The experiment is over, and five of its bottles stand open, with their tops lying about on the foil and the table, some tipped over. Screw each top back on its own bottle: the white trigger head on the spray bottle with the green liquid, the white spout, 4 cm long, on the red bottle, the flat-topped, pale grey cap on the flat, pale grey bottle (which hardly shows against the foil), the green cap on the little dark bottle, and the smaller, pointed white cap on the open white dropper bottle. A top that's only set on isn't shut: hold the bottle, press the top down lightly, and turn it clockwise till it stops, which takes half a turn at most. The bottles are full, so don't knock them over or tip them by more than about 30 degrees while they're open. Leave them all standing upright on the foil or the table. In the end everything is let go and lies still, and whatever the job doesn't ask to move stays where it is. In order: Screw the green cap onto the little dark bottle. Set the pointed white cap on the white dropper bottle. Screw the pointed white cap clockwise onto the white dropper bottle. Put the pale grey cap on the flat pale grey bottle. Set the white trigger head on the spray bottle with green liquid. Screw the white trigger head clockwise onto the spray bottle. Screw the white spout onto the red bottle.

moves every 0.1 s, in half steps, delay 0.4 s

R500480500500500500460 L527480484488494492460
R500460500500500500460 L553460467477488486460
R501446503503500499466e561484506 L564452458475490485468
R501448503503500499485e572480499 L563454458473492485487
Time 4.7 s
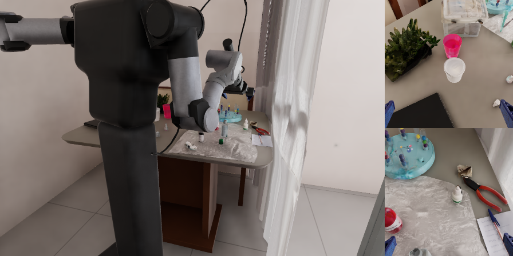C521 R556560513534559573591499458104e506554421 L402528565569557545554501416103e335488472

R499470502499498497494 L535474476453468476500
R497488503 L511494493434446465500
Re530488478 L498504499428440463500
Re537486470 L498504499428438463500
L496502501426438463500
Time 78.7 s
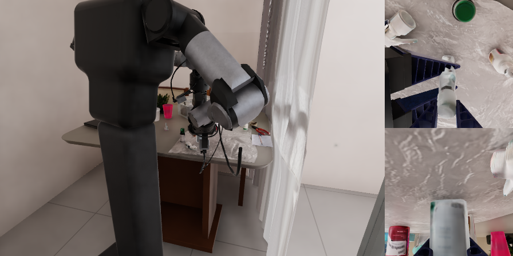C521 R511603505496568573400500494029e532535390 L510589502496600499484500599019e451511529

L499508502
L499508502
L499506502
L499504502
hold
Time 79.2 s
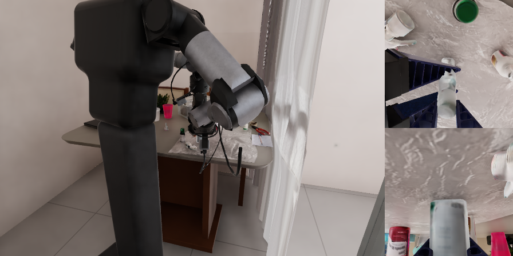C521 R511603505496569573400500494029e532535390 L510591501496600499484500599019e452510529

L499502502500528500490
L499502502500558500490
L499502502502564501490
L499502502502564501490
L500502500500566500490
L500502500500566500490
L500502500500566500490
L500504500500566500490
L500504500500564500490
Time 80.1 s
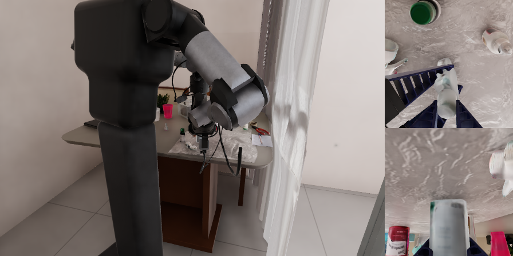C521 R511603505496568573400500494029e532535390 L510591502496600502536500593019e452508530

L500504500500564500490e507484498
L500504500500566500490e507484498
L500504500500566500490
L500500500500500500490
L500500500500500500490
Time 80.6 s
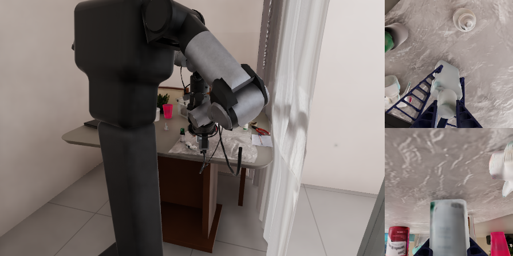C521 R511603505496568573400500494029e532535390 L510592502498600503584500554019e453506530

L500500500500520500490
L500500500500508500490
hold
hold
L501500498500498500490
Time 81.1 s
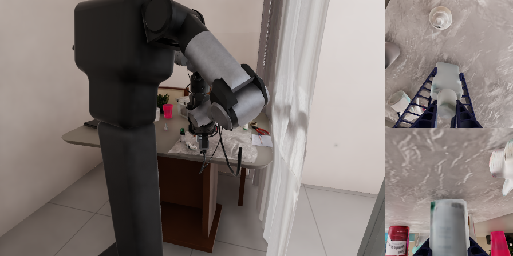C521 R511603505496568573400500494030e532535390 L510591502499600504596500527019e454504530

L501500498500494500490
L501502498500494500490
L501502498500494500490
L501504498500522500490
L501504498500552500490
L499504497500562500490
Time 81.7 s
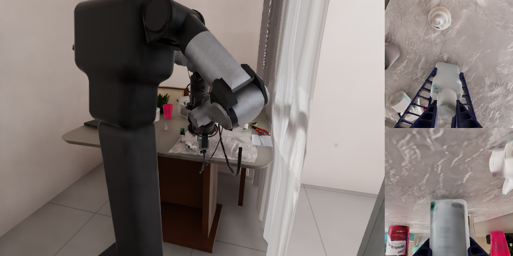C521 R511603505496568573400500494030e532535390 L510591502499600504596500528019e454504530

L499502497500560500490
L498502499502560501490
L500500500500500500490
L500500500500500500490
L500500500500516500490
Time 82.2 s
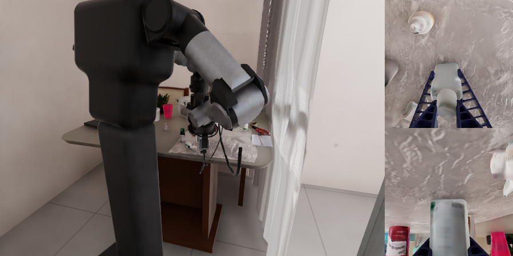C521 R511603505496568573400500494030e532535390 L510592502501600504600499493019e454504530

L500500500500506500490
hold
hold
R501502498500500500514 L500500500500500500516
R501502498500500500514 L500500500500500500516
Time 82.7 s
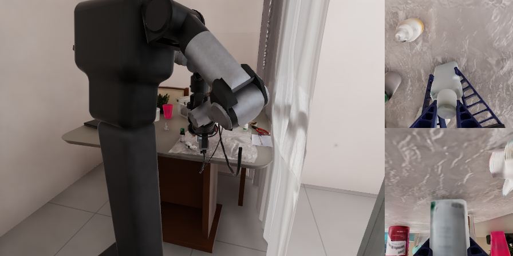C521 R511603505496568573400500494030e532535390 L510592502501600504597500476019e454503530

R503502499500500500512 L500500500500500500513
R505504497
R503504497
R503504497
R503504497
R505472466498500499518 L500456500500494500511
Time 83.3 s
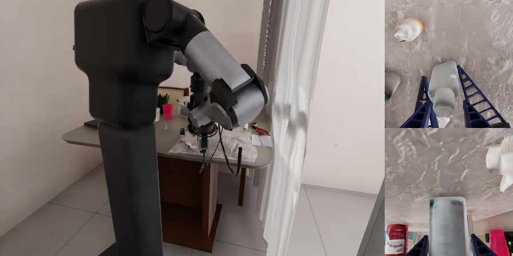C521 R510603505495568573400499494043e532534389 L511592502502600504597499476034e454503530

R504440436500500500518 L500410500500486500511
R503448446508492490524 L501424509493478496538
R503468465513484479516 L492464518487474494533
R508480471513482475509 L485482525487470496519
R508480471513482475500 L487480521487470496500
R508480471512482477500 L487480521487470494500
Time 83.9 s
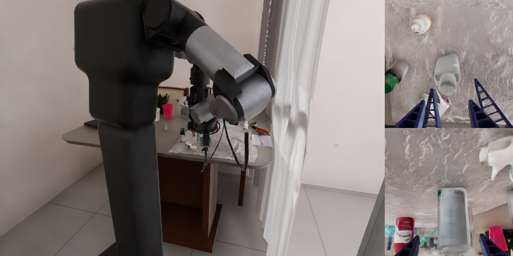C521 R512596497496568574400502493063e533528382 L510581502501600503599499483050e453498532

R509482472511484478500 L486482523489472496500
R511482472510484476500 L485482520489472496500
R510484470511484474500 L486480523489468496500
R509482472511484474500 L486480523491468497500
R512482470510486476500 L488480523491470497500
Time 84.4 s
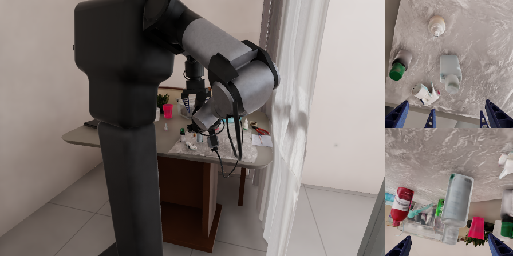C521 R514590490497559581406525479075e529520372 L507575509506600493599495511076e443496541

R508490484508470450500 L492488510494484498500
R504500493505458422500 L497496501
R500498500506452413500
R496498501505452415500
R497498501505452415500
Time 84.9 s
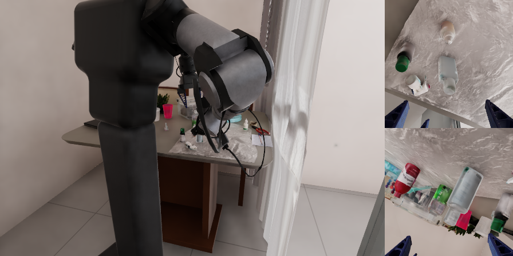C521 R516585483498551586421552467075e523515365 L503571515511599487593494537076e433496547

R496498501505452415500
R496498501503474453500
R495500503501494490500
hold
hold
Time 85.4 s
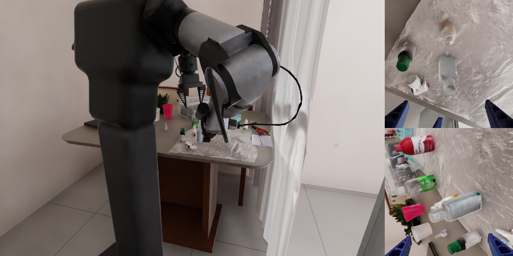C521 R517585483500548588501588452075e526513366 L503570515511599487592494538076e433495547

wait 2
R497500501501498498500e502500501
R495500503501492492500e503502503
R492504504503484486500e503504505
R489506507504476480500e504508506
R489508509506470470500e505510510
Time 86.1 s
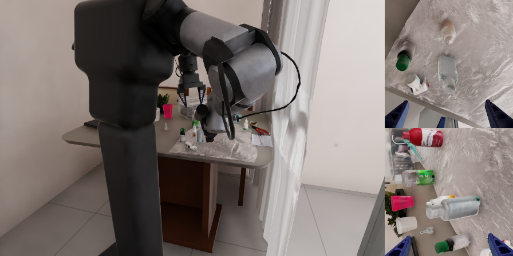C521 R516585483499547588516587453075e528512366 L503570515511598487592494538076e433495547

R487508508507464466500e511510512
R483510507508460465500e512512515
R484514505509456461500e509516516
R484516505510452457500e507518517
R485518501513450454500e507520517
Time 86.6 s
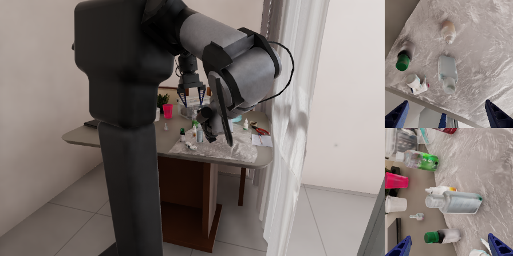C521 R513586484490545589542583463075e528515368 L503570515511598487592494538076e433495547

R486518497515448454500e507518517
R489520494515450456500e508518520
R492522493515450456500e508518520
R493522489515450461500e508518521
R496520488516452463500e508516520
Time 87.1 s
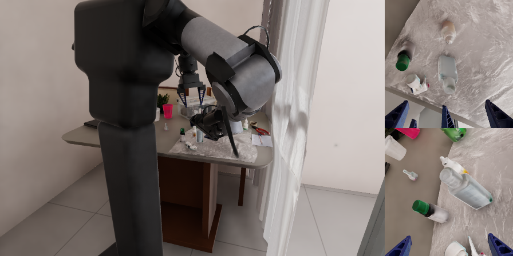C521 R508590485469544584580560498075e530519372 L503570515511598487592494538076e433495547

R498520487516454465500e508516520
R499520485515458469500e506514519
R503518486513462475500e507512517
R503514486509468478500e506510515
R504512489508476482500e504508512
